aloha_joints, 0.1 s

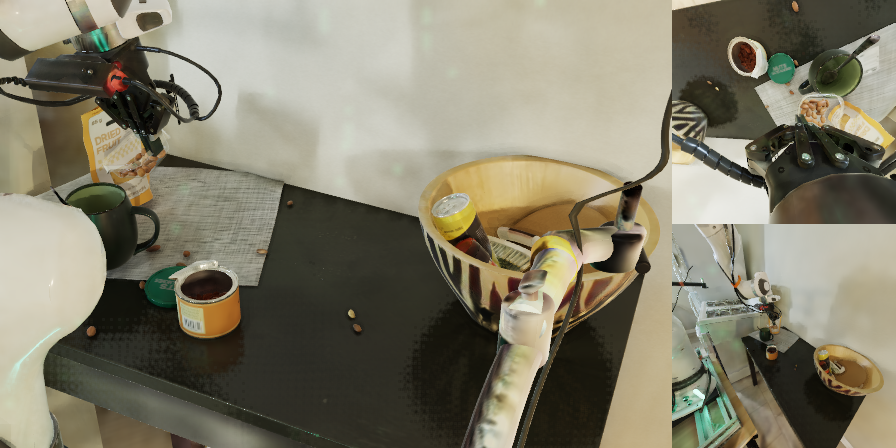R joints 12 6 3 -132 -22 143 45, 538 109 191, 15 -19 -97, 25 96 -15, 3. Camera -431 -441 761, 81 24 -54, 28 -96 0
[0.201, 0.107, 0.059, -2.299, -0.392, 2.492, 0.794, 0.03]

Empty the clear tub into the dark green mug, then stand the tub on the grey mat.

[0.200, 0.102, 0.059, -2.304, -0.394, 2.495, 0.796, 0.00]
